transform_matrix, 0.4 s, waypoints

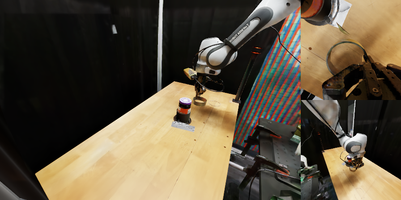R 568 -78 91, 0 2 -100, 66 -75 -1, 4. Camera 350 662 470, 56 -66 -49, -77 -64 0
matrix: 0.751 0.660 0.003 0.568 0.660 -0.751 0.020 -0.078 0.016 -0.012 -1.000 0.091; gripper: 0.004

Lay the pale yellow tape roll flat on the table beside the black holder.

matrix: 0.764 0.646 -0.005 0.600 0.646 -0.764 0.004 -0.085 -0.001 -0.006 -1.000 0.023; gripper: 0.000
